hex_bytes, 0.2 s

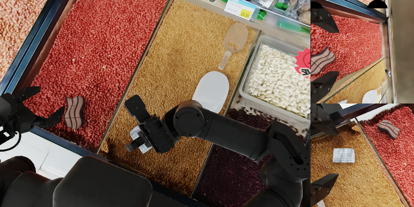R -32 987 151, -21 97 11, 80 11 59, 108. L -344 953 281, 49 57 66, 79 2 -61, 108. Camera 1083, 0 97 26, 100 0 0

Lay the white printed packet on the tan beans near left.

done
